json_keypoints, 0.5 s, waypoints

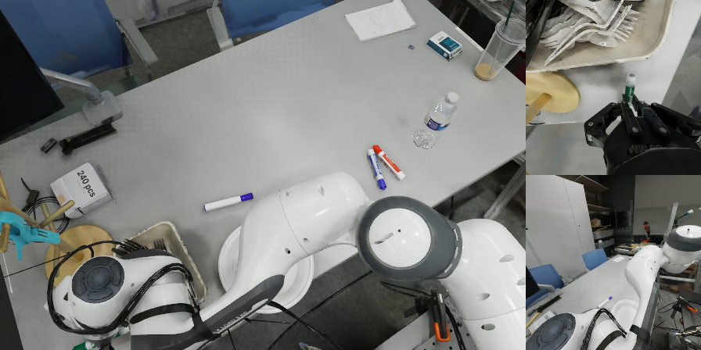R 520 525 48, 3 33 -94, -99 13 1, 18. Camera 277 276 934, 40 -24 -89, -53 -85 0
{"arm": {"points": [516.3, 484.8, 161.4, 538.9, 522.4, 48.1, 501.5, 527.3, 48.6]}}

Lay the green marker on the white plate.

{"arm": {"points": [515.9, 430.0, 224.8, 530.9, 464.8, 110.5, 511.1, 467.6, 110.5]}}
